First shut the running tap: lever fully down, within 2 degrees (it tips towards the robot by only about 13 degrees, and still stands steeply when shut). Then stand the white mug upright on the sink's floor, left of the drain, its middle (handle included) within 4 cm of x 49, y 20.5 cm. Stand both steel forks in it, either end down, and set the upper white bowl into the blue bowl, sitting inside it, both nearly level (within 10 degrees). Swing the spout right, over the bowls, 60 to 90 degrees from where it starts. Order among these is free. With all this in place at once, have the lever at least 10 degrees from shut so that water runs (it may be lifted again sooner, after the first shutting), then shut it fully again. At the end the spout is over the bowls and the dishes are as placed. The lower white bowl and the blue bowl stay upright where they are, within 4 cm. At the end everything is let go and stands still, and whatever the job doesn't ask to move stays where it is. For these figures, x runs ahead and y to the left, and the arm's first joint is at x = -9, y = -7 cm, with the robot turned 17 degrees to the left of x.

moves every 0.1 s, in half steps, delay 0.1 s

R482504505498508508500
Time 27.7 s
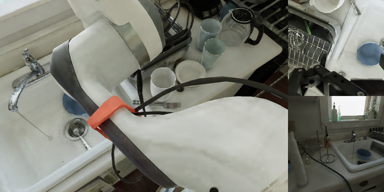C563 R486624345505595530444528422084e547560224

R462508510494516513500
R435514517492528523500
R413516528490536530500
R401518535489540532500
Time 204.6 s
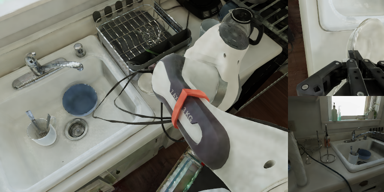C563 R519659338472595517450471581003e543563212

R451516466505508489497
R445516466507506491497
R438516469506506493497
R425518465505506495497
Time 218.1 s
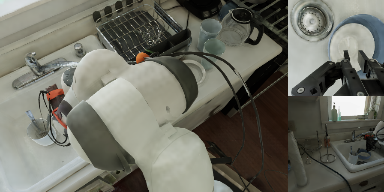C563 R427714350475595519459472587023e500574282

R510342442507488504527
R510346441511484505518
R510346442513482506510
R498346462517478507500
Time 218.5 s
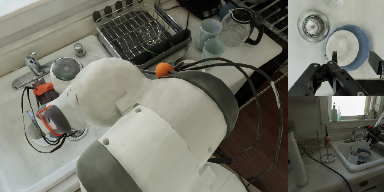C563 R426690344470593521454467582054e508563265

R488346482521474508500
R470358519524470511500
R454372546525466513500
R441404563523466515500
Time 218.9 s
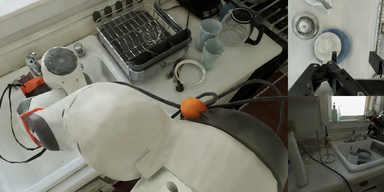C563 R425668343463589528445455571055e515558250

R434428573519468514500
R430446580517472513500
R439468564511480511500
R433476569511480511500
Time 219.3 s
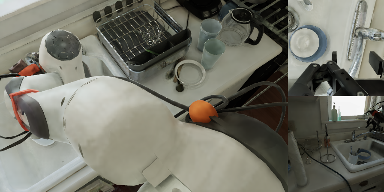C563 R419655353454583532437444554055e515558250

R427478575511480511500
R420474588515478512500
R430480574511484511500
R429498572509486511500
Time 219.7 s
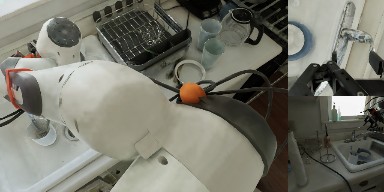C563 R413652361448579532434439543055e512559257

R428512565508490510500
R429518563508492510500
R434518559506494510500
R439520548504496507500
